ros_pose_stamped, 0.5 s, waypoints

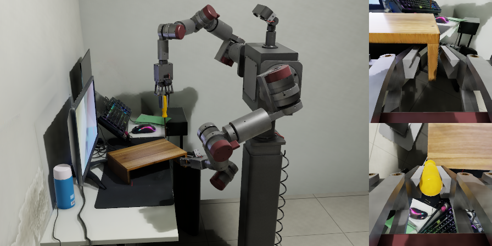R 414 -108 263, 0 0 -100, 86 51 0, 19. L 337 33 41, 46 -85 -26, -88 -47 0, 33. Camera 520 1773 856, -10 -93 -34, -99 11 0
right_pose: {position: {x: 0.4141, y: -0.1075, z: 0.2628}, orientation: {x: -0.496, y: -0.869, z: 0.001, w: 0.000}}
right_gripper: {position: 0.0186}
left_pose: {position: {x: 0.3372, y: 0.0334, z: 0.0406}, orientation: {x: 0.682, y: -0.407, z: 0.521, w: 0.313}}
left_gripper: {position: 0.0328}

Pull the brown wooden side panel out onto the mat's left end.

right_pose: {position: {x: 0.4155, y: -0.1096, z: 0.2600}, orientation: {x: -0.432, y: -0.902, z: 0.000, w: 0.000}}
right_gripper: {position: 0.0000}
left_pose: {position: {x: 0.3378, y: 0.0282, z: 0.0402}, orientation: {x: 0.682, y: -0.405, z: 0.523, w: 0.313}}
left_gripper: {position: 0.0000}
